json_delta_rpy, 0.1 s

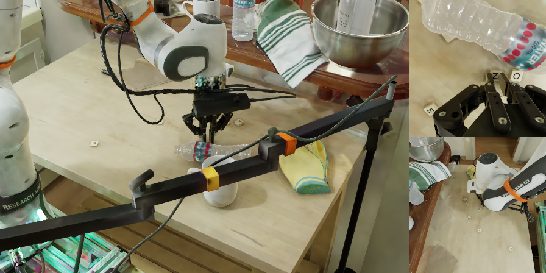R 466 -175 15, 0 0 -100, -80 59 0, 17. Camera -375 -796 811, 64 48 -60, 60 -80 0

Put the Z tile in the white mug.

{"arm": {"position": {"x": -0.1, "y": -0.9, "z": 15.6}, "rotation": {"roll": 0.0, "pitch": -0.1, "yaw": -2.5}, "grip": 0.00}}
